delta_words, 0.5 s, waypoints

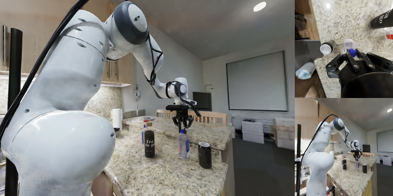R 223 214 646, -1 100 -1, -71 0 71, 31. Camera 387, 0 -2 100, 100 4 0

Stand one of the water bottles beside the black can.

R right 3 down 6 tipaway 0 open 40
